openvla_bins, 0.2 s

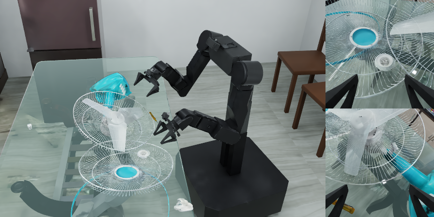R -119 -107 1965, -68 73 -9, -71 -63 30, 99. L -18 144 1725, -78 62 -7, -46 -49 74, 74. Camera 1201, 0 -83 -56

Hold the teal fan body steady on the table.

121 135 105 136 118 113 252 117 127 132 132 125 119 158
